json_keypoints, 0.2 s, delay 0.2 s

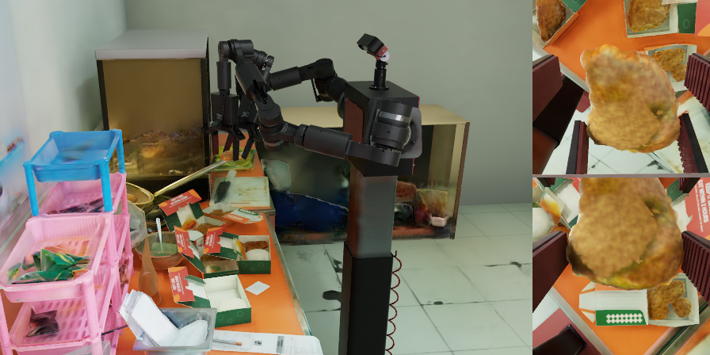R 438 4 294, 39 43 -82, 74 -67 0, 76. L 470 44 300, 1 0 -100, 70 -71 0, 85. Camera 508 1778 859, -10 -93 -34, -99 10 0
{"right": {"points": [391.6, -48.1, 392.0, 402.6, 35.7, 294.3, 473.5, -28.7, 293.9]}, "left": {"points": [468.9, 44.3, 420.1, 506.5, 7.0, 300.3, 432.7, 81.9, 299.9]}}

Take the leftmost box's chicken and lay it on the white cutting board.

{"right": {"points": [391.6, -48.1, 392.0, 404.0, 34.4, 294.3, 472.0, -27.4, 293.9]}, "left": {"points": [481.9, 57.9, 457.7, 519.6, 20.3, 338.0, 445.5, 95.6, 337.5]}}
